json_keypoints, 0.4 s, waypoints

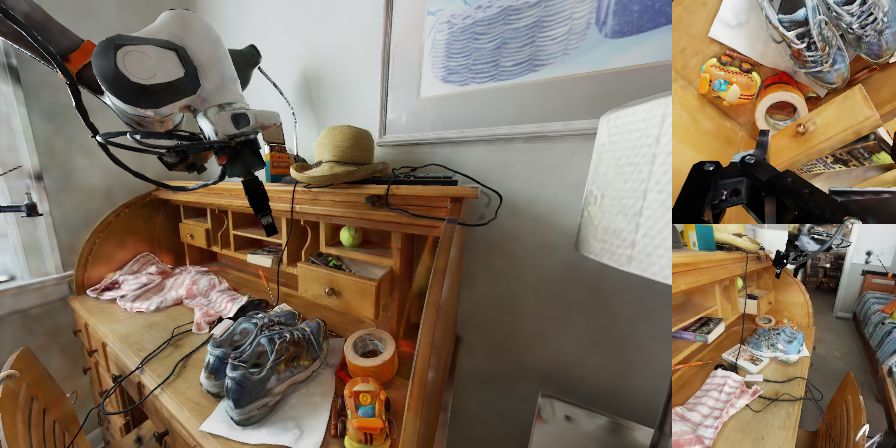R 586 -228 338, 27 -17 -95, 55 84 0, 87. Camera 316 -596 438, 77 60 -19, 62 -79 1
{"arm": {"points": [553.8, -206.9, 452.1, 556.4, -272.6, 338.3, 614.9, -182.7, 338.3]}}

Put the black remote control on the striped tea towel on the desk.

{"arm": {"points": [668.2, -180.6, 342.8, 703.5, -279.5, 263.7, 768.7, -194.4, 259.2]}}
